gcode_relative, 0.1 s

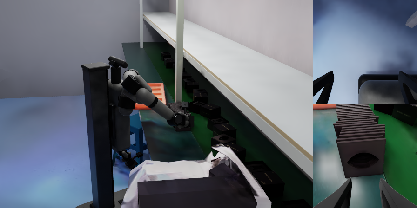R 298 -314 87, 54 72 -44, 80 -60 0, 37. L 278 216 -494, 53 0 -85, 0 -100 0, 89. Base. Camera -815 -1687 840, 52 78 -34, 83 -56 0

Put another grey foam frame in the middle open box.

T1 G91 G1 X0.0 Y3.4 Z-6.3 A0.7 B-0.4 C0.1 S36.5
T2 G91 G1 X0.0 Y0.0 Z0.0 A0.0 B0.0 C0.0 S88.9
